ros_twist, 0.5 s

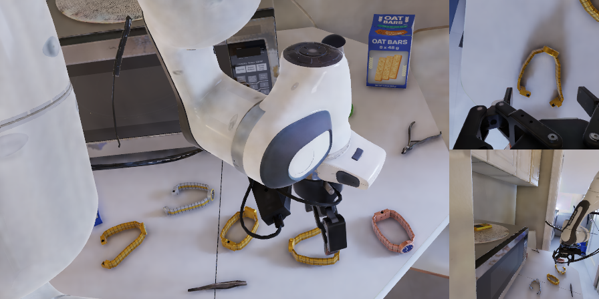R 400 -157 47, 3 -1 -100, 92 38 2, 88. Camera -101 -184 691, 71 23 -66, 17 -97 -15

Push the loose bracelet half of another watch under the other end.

twist: {linear: {x: 0.000, y: -0.012, z: -0.016}, angular: {x: 0.00, y: 0.01, z: -0.23}}
gripper: {position: 0.088}
